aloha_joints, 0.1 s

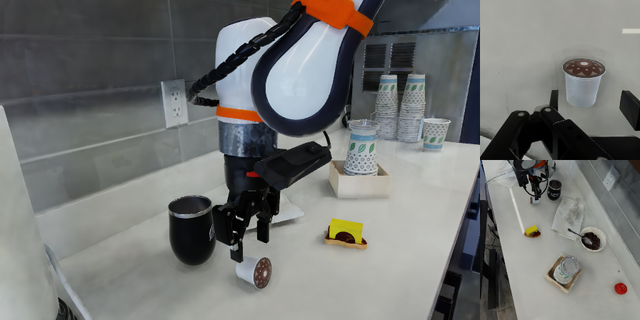R joints 21 13 8 -140 -4 153 22, 422 246 68, 0 0 -100, -20 98 0, 66. Camera 67 528 368, 76 -57 -31, -61 -79 -4
[0.370, 0.219, 0.147, -2.445, -0.072, 2.675, 0.380, 0.75]

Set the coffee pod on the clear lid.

[0.375, 0.221, 0.139, -2.444, -0.074, 2.675, 0.381, 0.75]
